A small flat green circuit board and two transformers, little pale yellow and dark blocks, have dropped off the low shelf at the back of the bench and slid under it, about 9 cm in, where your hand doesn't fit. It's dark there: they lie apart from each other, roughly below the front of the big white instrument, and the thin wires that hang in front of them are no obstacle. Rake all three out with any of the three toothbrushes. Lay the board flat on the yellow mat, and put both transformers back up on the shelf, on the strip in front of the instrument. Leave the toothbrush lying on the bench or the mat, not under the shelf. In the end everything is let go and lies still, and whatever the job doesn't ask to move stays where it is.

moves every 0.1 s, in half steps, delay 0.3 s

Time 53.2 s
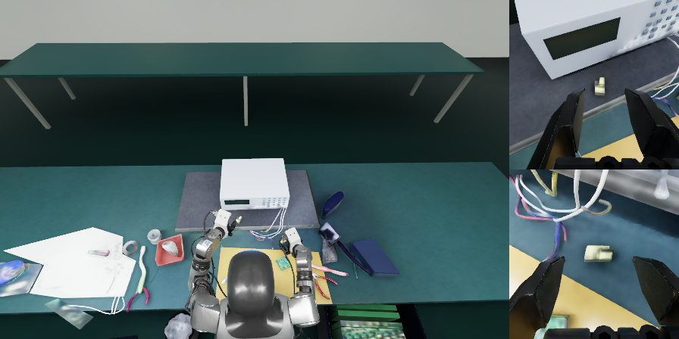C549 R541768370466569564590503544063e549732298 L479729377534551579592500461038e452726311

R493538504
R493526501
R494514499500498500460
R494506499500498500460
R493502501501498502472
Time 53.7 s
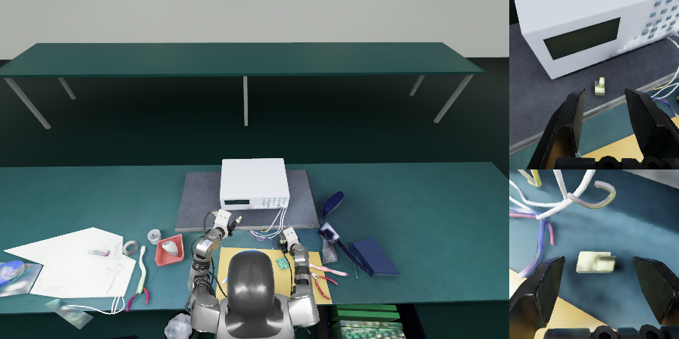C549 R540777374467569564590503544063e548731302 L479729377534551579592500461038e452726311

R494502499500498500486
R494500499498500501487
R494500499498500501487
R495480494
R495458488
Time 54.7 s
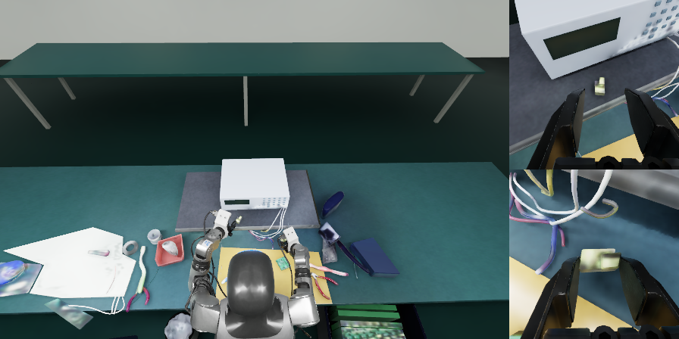C549 R539768370465568565589504544034e549732299 L479729377534551579592500461038e452726311

R505502496
R506502498
R506502498
R505502496
R503502497
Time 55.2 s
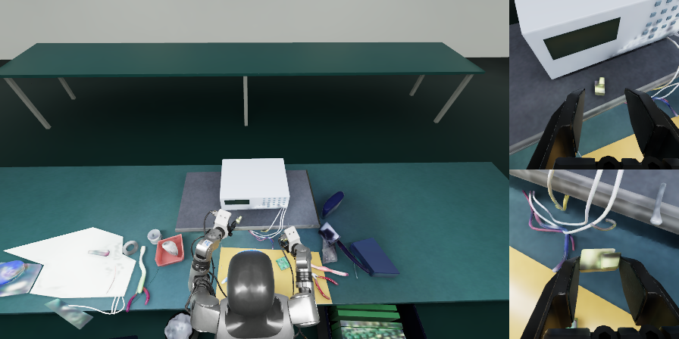C549 R539763370464566566589504545034e549733296 L479729377534551579592500461038e452726311

hold
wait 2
R480462504503502500490
R458424506504504502490
R441414520504506502490
R439428530503506500490
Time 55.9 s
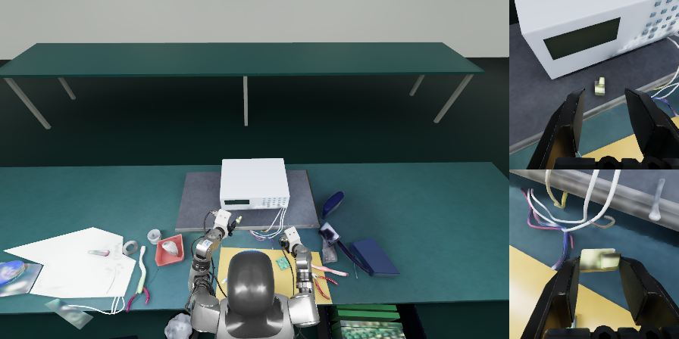C549 R539762369465566566590504544034e548732297 L479729377534551579592500461038e452726311

R447466546496506498490
R455492558492504496490
R465510555492502496490
R467516554492502496490
R466510556495502497490
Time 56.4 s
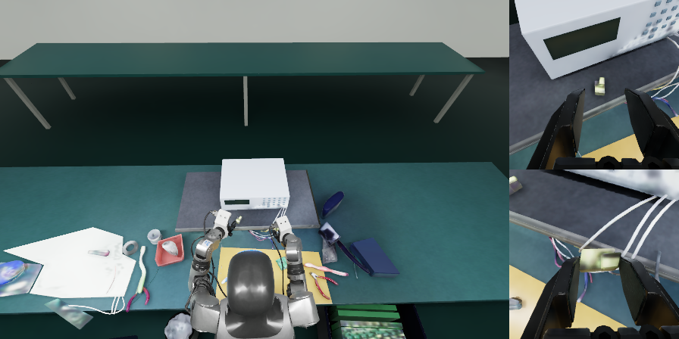C549 R527747378467564569591503540034e542729307 L479729377534551579592500461038e452726311

R467506554495502497490
R475508536
R478514526
R478516523498500501490
R478512523
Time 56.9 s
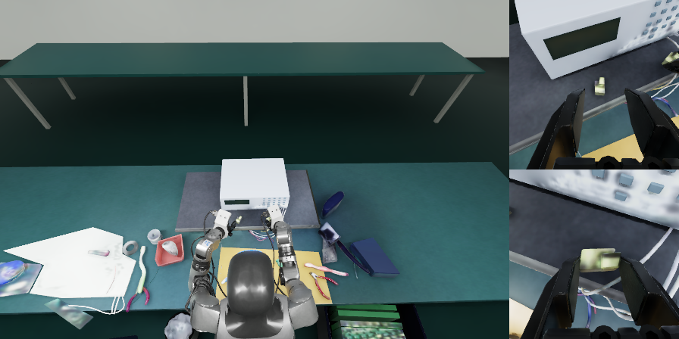C549 R521750390471569567592502538034e536722317 L479729377534551579592500461038e452726311

R480506517
R485506510
R487506506
R487506506
R485506504
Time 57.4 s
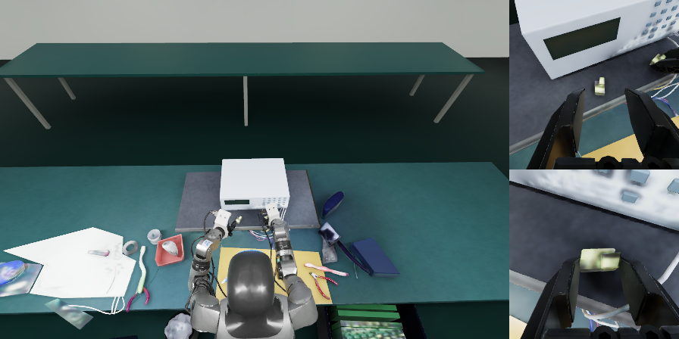C549 R520754393472570565593503537034e534719320 L479729377534551579592500461038e452726311

R487508503
R487504503
R488502502
R490502500
R489500499
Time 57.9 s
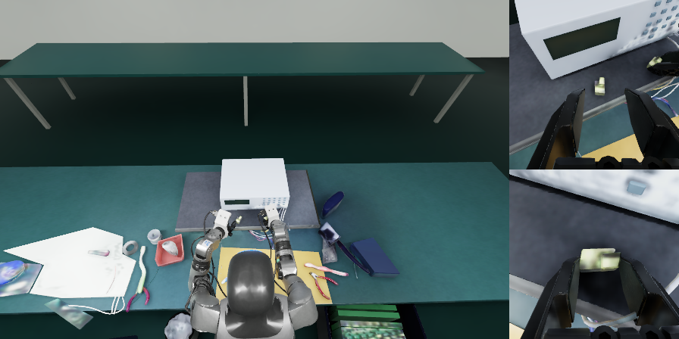C549 R519756393472569567593502537034e534719320 L479729377534551579592500461038e452726311

R490500498
R490500498
R490500498
R493500498
R493500498
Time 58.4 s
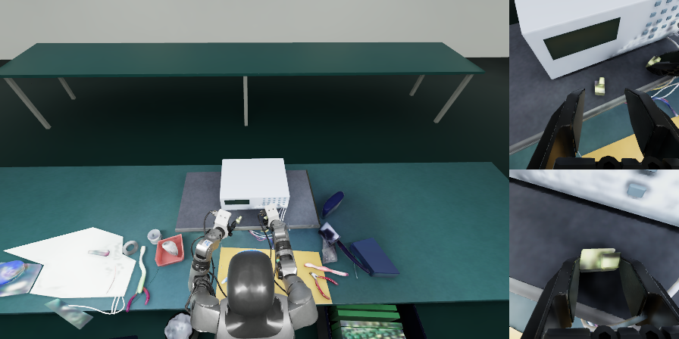C549 R519756394472569567593502537034e534719320 L479729377534551579592500461038e452726311

R493500498
R494500499
R497500500
hold
hold
R499500498499500498520
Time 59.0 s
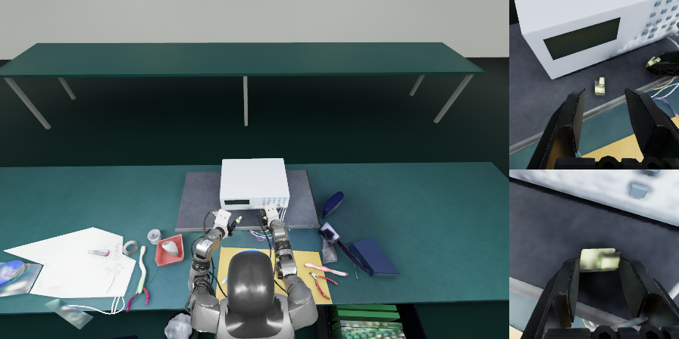C549 R518756394471569566593503537034e534719320 L479729377534551579592500461038e452726311

R500500500499500498520
R504500502500500497513
R510502502
R510502502
R510500502
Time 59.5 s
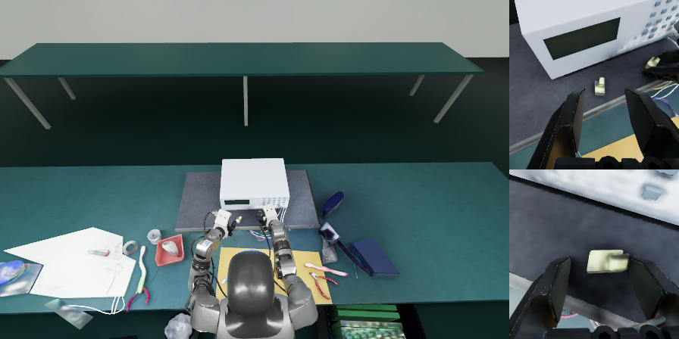C549 R517756393469569565592504539052e533719320 L479729377534551579592500461038e452726311

R508500501
R508478494
R508456488
R512428474511500504500
R515410464521500506500
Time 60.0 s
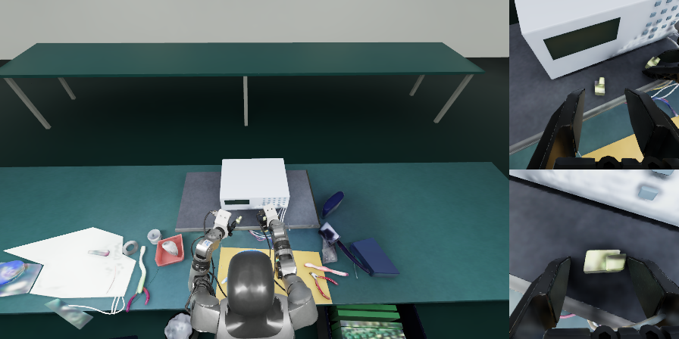C549 R518756393471570565592503538052e534720319 L479729377534551579592500461038e452726311

R517402455526500510500
R514394454528498508500
R517398452528498508500
R516402450528498508500
R509436467519498507500
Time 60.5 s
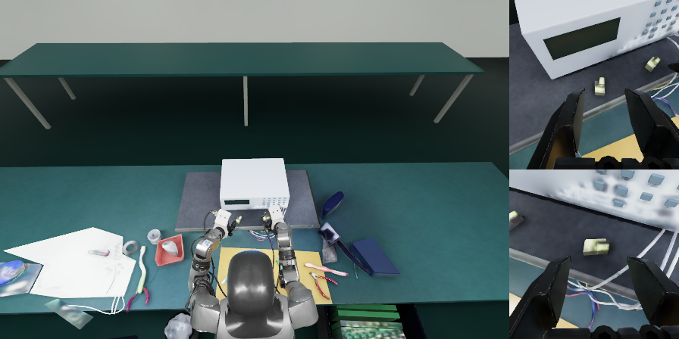C549 R522741384469562572593504537052e537725314 L479729377534551579592500461038e452726311

R501466486511498504500
R500490497
R502496499
hold
hold
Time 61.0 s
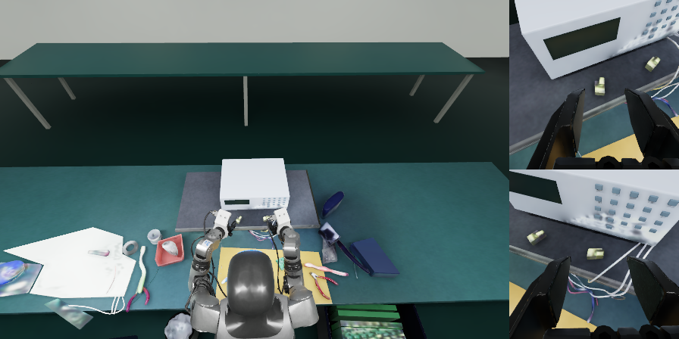C549 R524728378466551579592503538052e540727311 L479729377534551579592500461038e452726311

hold
hold
hold
hold
hold
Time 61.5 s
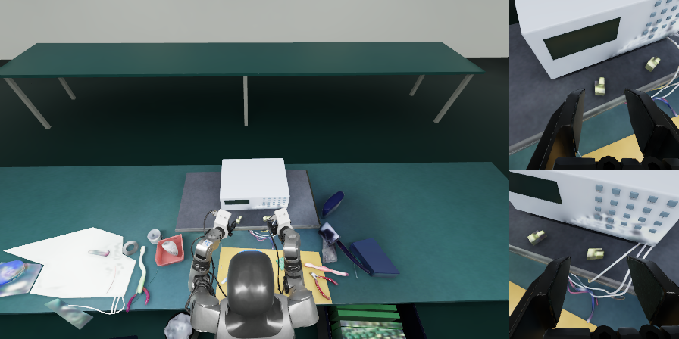C549 R524728378465551579592503539052e540727311 L479729377534551579592500461038e452726311

hold
hold
hold
hold
hold
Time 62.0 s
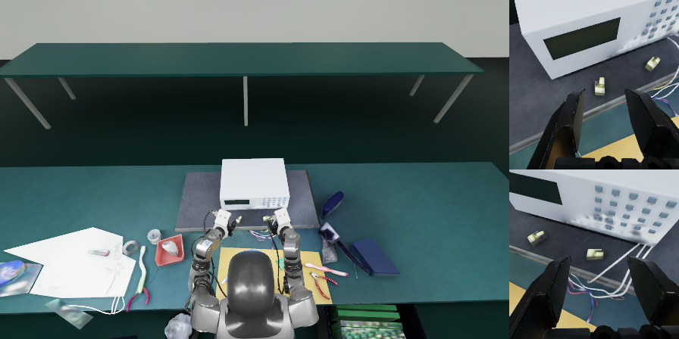C549 R524728378465551579592503539052e540727311 L479729377534551579592500461038e452726311

hold
hold
hold
hold
hold
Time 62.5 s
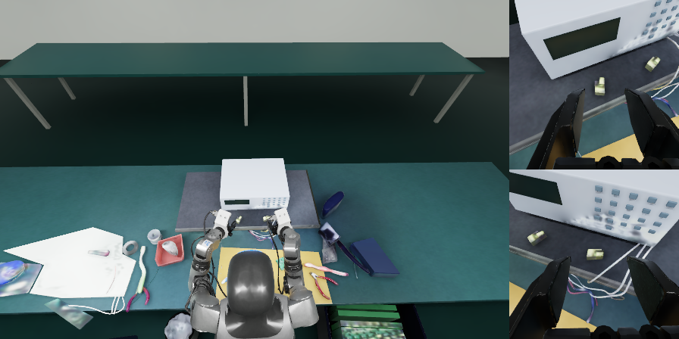C549 R524728378465551579592503539052e540727311 L479729377534551579592500461038e452726311

done
